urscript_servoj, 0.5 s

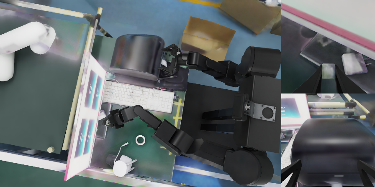R joints 9 5 -4 -130 -7 -1 53, 373 -233 203, 92 0 -38, -1 -100 -2, 99. L joints 35 5 -28 56 13 57 -39, 605 149 58, 66 38 -65, 51 -86 1, 22. Camera 424 126 1260, 2 -15 -99, -98 -19 1
servoj([0.1626, 0.0911, -0.0718, -2.2608, -0.1285, -0.0189, 0.9271]) # right
rq_move(2) # right
servoj([0.6194, 0.0917, -0.4956, 0.9702, 0.2344, 0.9866, -0.6858]) # left
rq_move(198) # left

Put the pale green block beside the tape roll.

servoj([0.6110, 0.0868, -0.5020, 0.9885, 0.2281, 0.9889, -0.6879]) # left
rq_move(255) # left
